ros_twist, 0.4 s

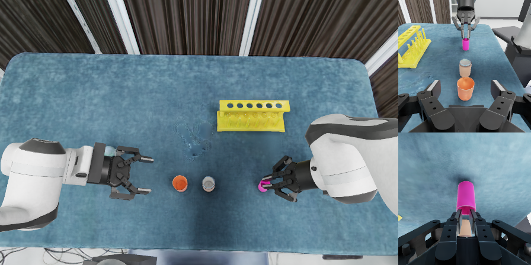R 323 -180 76, -5 63 -77, -100 -8 0, 14. L 296 165 137, 8 -89 -45, -100 -9 1, 75. Camera 137 -2 859, 38 5 -92, 10 -99 -1

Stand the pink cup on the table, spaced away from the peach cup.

right_twist: {linear: {x: 0.000, y: -0.001, z: 0.000}, angular: {x: 0.00, y: 0.00, z: 0.00}}
right_gripper: {position: 0.014}
left_twist: {linear: {x: 0.000, y: 0.000, z: 0.000}, angular: {x: 0.00, y: 0.00, z: 0.00}}
left_gripper: {position: 0.075}
